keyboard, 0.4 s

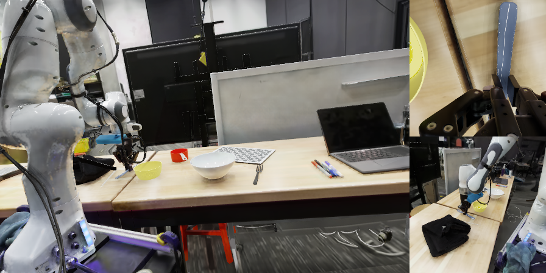R -396 348 1035, -1 100 -1, -94 -1 34, 14. Camera 367, -3 23 97, 99 12 0

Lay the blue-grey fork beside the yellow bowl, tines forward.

> s1 x14
